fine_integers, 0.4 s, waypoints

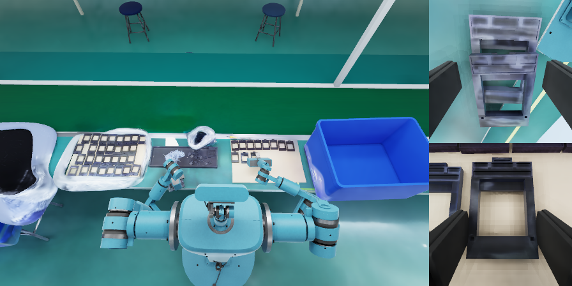R 526 -243 17, 57 4 -82, 5 -100 -2, 51. L 346 272 18, 0 0 -100, -92 -40 0, 65. Camera -166 12 1403, 51 2 -86, 2 -100 -1
52620,-24348,1745,-29656,-637,-9347,5117,34583,27212,1810,26290,-17153,72,6492

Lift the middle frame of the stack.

52613,-24186,1549,-29701,-669,-9375,4029,34471,27101,1523,26329,-17070,50,6566
